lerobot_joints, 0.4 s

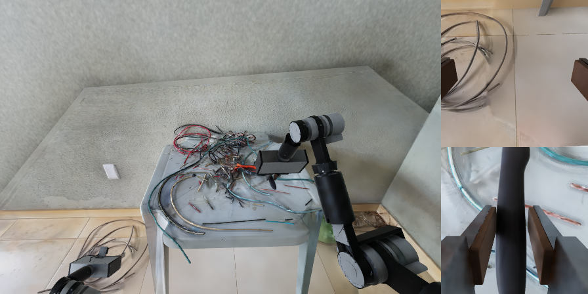R joints 156 -102 -100 -73 -3 112 13, 717 -181 95, 47 2 -88, 4 -100 0, 20. L joints -81 -89 104 -100 15 45 -19, 635 455 -257, 74 -1 -67, -1 -100 0, 74. Torso joints 406. Base. Camera 125 1 590, 85 0 -53, 0 -100 -1
{"right_j1.pos": 156.0, "right_j2.pos": -102.4, "right_j3.pos": -99.9, "right_j4.pos": -73.1, "right_j5.pos": -2.7, "right_j6.pos": 112.5, "right_j7.pos": 12.7, "right_grip.pos": 27, "left_j1.pos": -81.2, "left_j2.pos": -88.9, "left_j3.pos": 104.1, "left_j4.pos": -100.4, "left_j5.pos": 15.1, "left_j6.pos": 45.3, "left_j7.pos": -19.0, "left_grip.pos": 100, "t1.pos": 406.0, "forward.pos": 0.0, "left.pos": 0.0, "turn_left.pos": 0.0}

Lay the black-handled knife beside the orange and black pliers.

{"right_j1.pos": 151.9, "right_j2.pos": -99.3, "right_j3.pos": -99.5, "right_j4.pos": -67.7, "right_j5.pos": -2.6, "right_j6.pos": 102.9, "right_j7.pos": 13.4, "right_grip.pos": 0, "left_j1.pos": -81.2, "left_j2.pos": -88.9, "left_j3.pos": 104.1, "left_j4.pos": -100.4, "left_j5.pos": 15.1, "left_j6.pos": 45.3, "left_j7.pos": -19.0, "left_grip.pos": 100, "t1.pos": 406.0, "forward.pos": -0.2, "left.pos": -0.1, "turn_left.pos": 0.0}
